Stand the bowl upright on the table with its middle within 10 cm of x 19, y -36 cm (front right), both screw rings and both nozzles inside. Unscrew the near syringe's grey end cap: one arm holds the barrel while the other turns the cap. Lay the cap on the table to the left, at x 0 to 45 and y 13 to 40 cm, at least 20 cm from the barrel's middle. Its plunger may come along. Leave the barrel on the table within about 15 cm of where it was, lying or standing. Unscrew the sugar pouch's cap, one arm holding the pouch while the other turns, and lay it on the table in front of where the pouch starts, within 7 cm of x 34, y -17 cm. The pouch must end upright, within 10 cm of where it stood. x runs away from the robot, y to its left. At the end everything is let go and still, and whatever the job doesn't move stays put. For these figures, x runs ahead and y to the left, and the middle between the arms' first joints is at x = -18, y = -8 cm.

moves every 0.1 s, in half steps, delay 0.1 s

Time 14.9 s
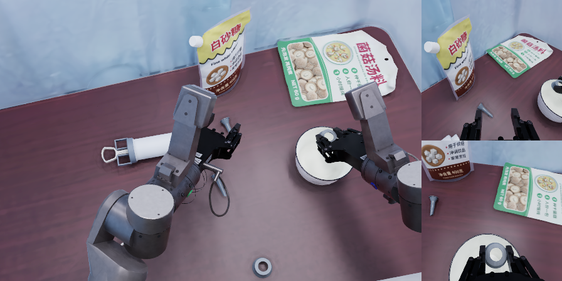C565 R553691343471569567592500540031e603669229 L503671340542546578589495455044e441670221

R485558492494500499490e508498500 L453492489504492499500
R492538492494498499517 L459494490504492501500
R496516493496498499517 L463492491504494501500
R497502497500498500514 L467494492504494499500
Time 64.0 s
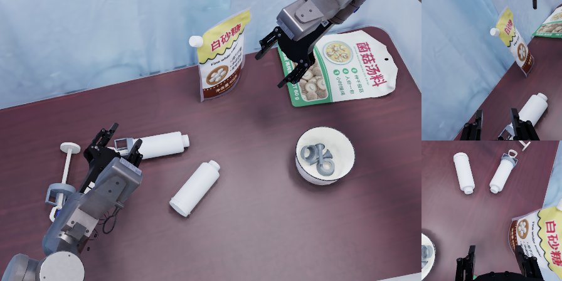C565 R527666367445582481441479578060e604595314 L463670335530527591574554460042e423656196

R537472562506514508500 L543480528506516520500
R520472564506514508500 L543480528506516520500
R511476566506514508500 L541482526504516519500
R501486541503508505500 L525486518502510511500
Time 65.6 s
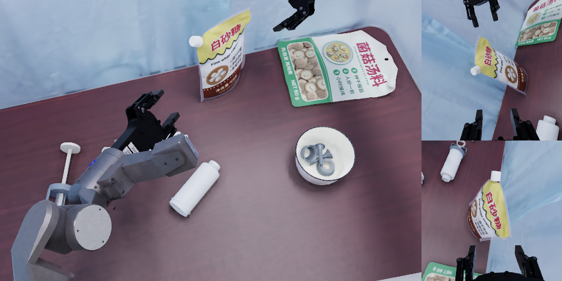C565 R524658391435576498460468586060e591599317 L479664345541532585548572450042e420656214

R497500505 L503498503
hold
hold
hold
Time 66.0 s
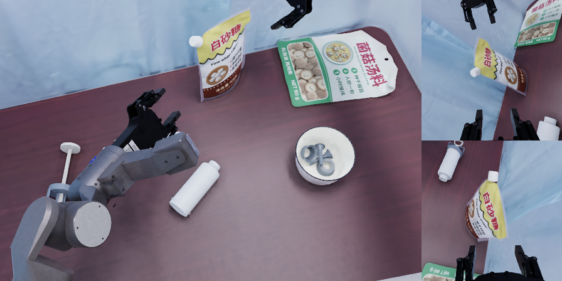C565 R524658392435576498460467585060e589599317 L479663345542532585547572449042e420656215

hold
R489514502 L513498505506504510500
R477528501498500500500 L525496508512508519500
R470538497 L533492510513512522500
R466538496496500499500 L533492510515514524500
R467534499 L530492511515512524500
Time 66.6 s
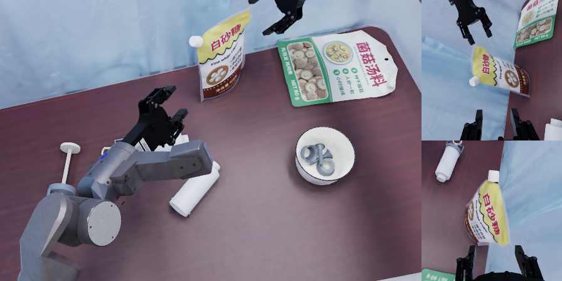C565 R520663392435576498460468586060e584603317 L484663347543531585533582453042e419656218

R467534499 L531494509515512524500
R489522487498500500488 L533492510515514524500
R508510473498500500488e564468501 L531492509515514524500
R524498469500498498478 L527492508515512524500
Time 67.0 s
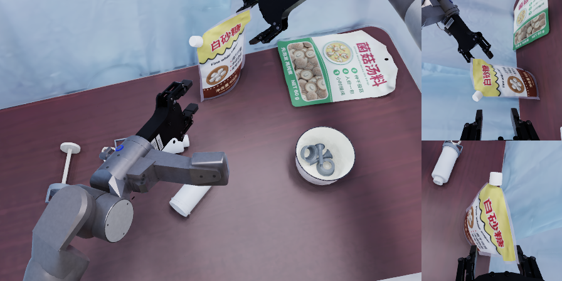C565 R515669390435576497461469587050e583604317 L490661349546530584511591461042e418654224

R526498467500498498484 L527494508514512526500
R522498466500498500478 L527494508514512526500
R522498466500500500486 L527492508515514524500
R522498466500500500480 L525494506513514524500
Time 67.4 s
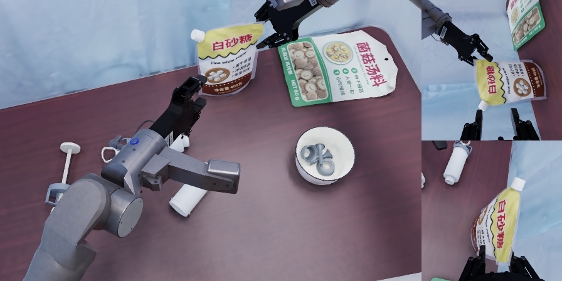C565 R519669384435576497460469586027e595599316 L494660350547530583493595470042e418653228

R520498466500498500487 L521494507513512524500
R513500480500498500482 L521494507515512524500
R506498493500500500487 L521494507515512524500
R500498500500500500494 L521496505515514524500
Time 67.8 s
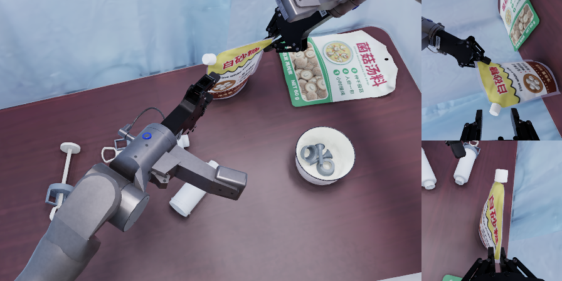C565 R523669379435576497459470586005e602596314 L498659352549530582474595480042e417651232

L521494505515514524500
R510472502506494493500 L519494507515512524500
R518454502511490488500 L517494506513510522500
R511452505512492493500 L511496505509508514500
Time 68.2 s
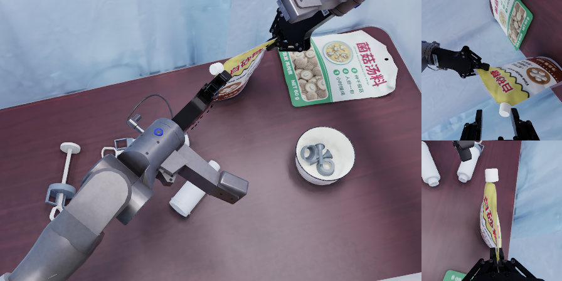C565 R525666379440580497455469584002e602593314 L502659353551531580455589494042e417648237

R514462503515488489500 L512496503510510517500
R518472500516484485500 L513496505511510521500
R510474502511488490500 L510496502509508514500
R508480502511490490500 L510496502509508512500
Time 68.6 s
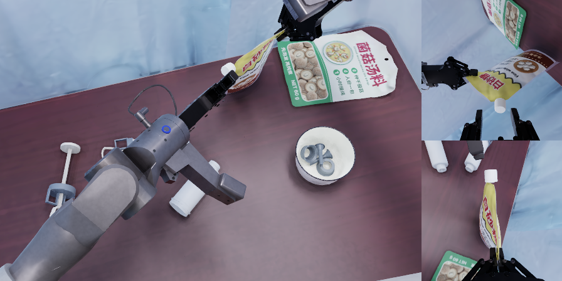C565 R528661379446584499445466577001e603588312 L504658353553532579445584503042e416646239

R512486503513488489500 L510498502509508514500
R510482502512488491500 L507498504509506514500
R504484501510492494500 L507496504506504510500
R504488501508494494500 L508498502504504509500
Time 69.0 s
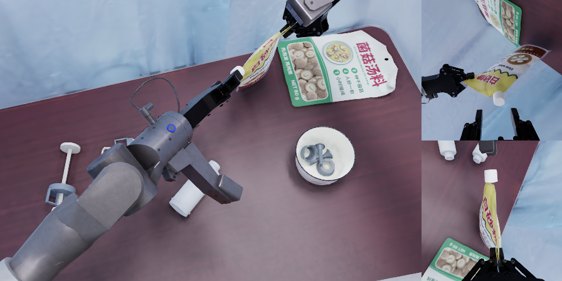C565 R531659379453588501438465571001e603585312 L505658354553532579438578509042e416645241

R508488500508492492500 L508496502508506510500
R510486502511490490500 L508496502507508512500
R506486501510492494500 L506500501506506510500
R500490500505496497500e506502499 L503498503505502505500
